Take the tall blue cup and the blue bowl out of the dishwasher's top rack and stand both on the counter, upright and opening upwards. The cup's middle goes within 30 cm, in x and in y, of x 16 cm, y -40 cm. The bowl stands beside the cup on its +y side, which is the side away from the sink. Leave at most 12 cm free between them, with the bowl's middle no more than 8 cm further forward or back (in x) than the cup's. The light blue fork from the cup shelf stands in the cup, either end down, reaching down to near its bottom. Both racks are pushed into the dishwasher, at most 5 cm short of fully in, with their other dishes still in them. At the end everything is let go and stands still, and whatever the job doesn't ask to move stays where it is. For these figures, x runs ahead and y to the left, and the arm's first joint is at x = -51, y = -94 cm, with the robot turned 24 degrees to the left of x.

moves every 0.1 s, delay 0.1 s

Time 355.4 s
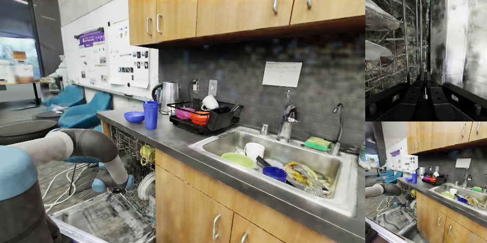C516 R405714519525593526435537433001

hold
hold
R489484489
R478468477
R469454470501500500540
R468452472501500500540
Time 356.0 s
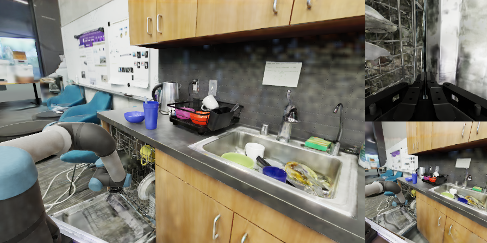C516 R401708514526593526435536433002

R467452472501500500540
R467451472501500500540
R478467484501499500540
R489483495501499500540
R497495504501500500531
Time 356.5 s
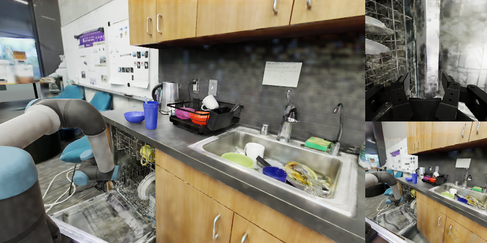C516 R389691502526593526436537433060

R497497502501500500519
R497497501500500500506
R497497502
R498498501
R499498502
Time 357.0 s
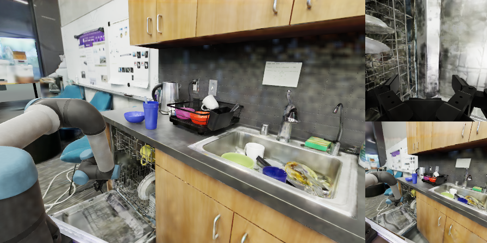C516 R389691502526593526436537433085

hold
hold
hold
hold
hold
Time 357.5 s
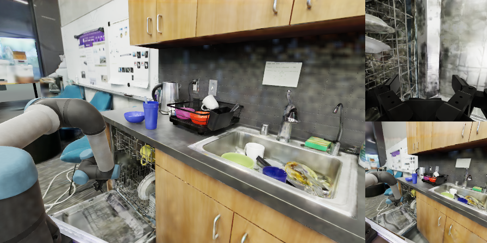C516 R389690502526593527436537433085

hold
hold
hold
hold
hold
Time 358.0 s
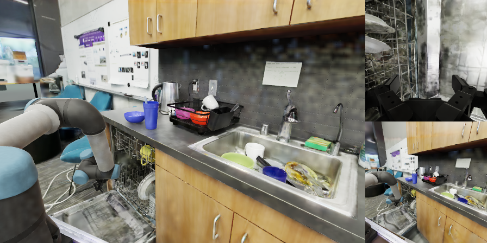C516 R389690502526593527436537433085

hold
hold
hold
hold
hold
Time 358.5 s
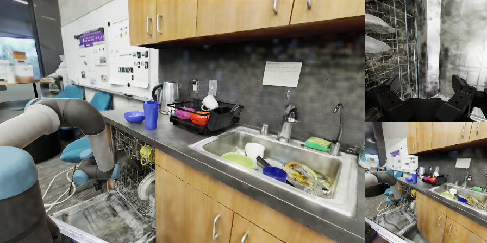C516 R389690503526593527436537433085

done
